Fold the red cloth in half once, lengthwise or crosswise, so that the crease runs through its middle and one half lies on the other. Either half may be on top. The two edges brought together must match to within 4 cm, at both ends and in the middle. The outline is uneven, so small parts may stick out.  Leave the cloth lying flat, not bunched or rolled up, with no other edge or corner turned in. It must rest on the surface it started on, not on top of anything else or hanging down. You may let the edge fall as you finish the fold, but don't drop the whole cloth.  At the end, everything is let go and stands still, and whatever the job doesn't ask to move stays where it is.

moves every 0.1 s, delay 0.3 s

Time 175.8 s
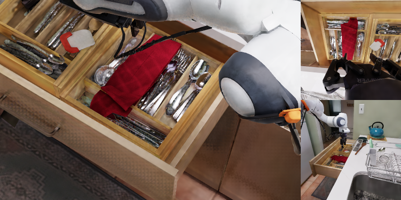C559 R482760456509600497415509551089e550662368

R499499503
R499499502
hold
hold
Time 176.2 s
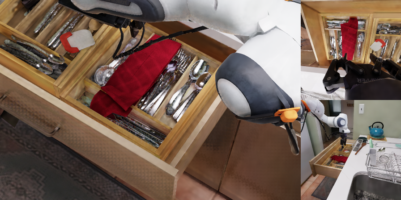C559 R481760457510599497415510551089e549663369

hold
hold
hold
hold
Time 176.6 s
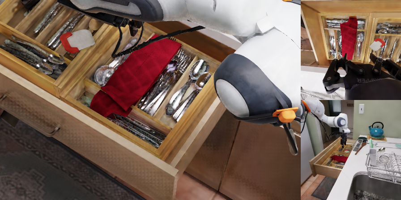C559 R481760457510599497415510552089e548664369

hold
hold
hold
hold
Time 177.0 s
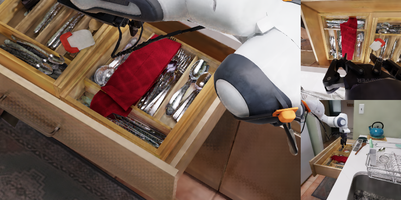C559 R481760458510599497415510552089e548664369

hold
hold
hold
hold
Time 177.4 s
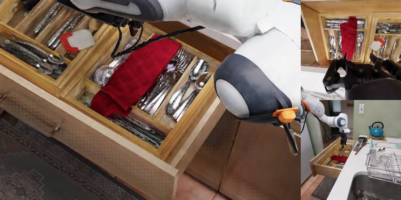C559 R481760457510599497415510552089e548664369

done
